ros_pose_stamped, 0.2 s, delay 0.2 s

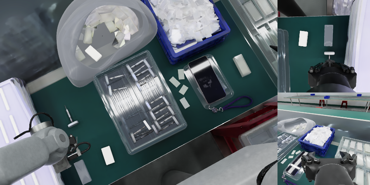R 300 -449 216, 75 34 -57, 41 -91 0, 89. L 315 291 32, -1 0 -100, 0 100 0, 5. Camera 170 102 1144, 18 -9 -98, -46 -89 0
right_pose: {position: {x: 0.3001, y: -0.4488, z: 0.2160}, orientation: {x: -0.867, y: -0.184, z: -0.452, w: 0.098}}
right_gripper: {position: 0.0894}
left_pose: {position: {x: 0.3154, y: 0.2915, z: 0.0321}, orientation: {x: 0.001, y: -1.000, z: 0.001, w: 0.003}}
left_gripper: {position: 0.0047}

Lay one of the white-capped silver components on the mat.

left_pose: {position: {x: 0.3170, y: 0.2914, z: 0.0228}, orientation: {x: 0.000, y: -1.000, z: 0.001, w: 0.002}}
left_gripper: {position: 0.0000}
